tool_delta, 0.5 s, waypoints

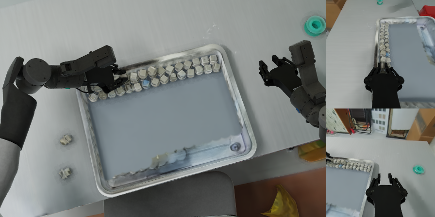R 270 983 345, -33 57 75, 92 1 40, 29. L -110 1066 334, 74 64 21, 27 1 -96, 15. Camera 1134, 0 98 22, 100 0 0

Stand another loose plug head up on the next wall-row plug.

R500500500500500500499 L501500499499500500512
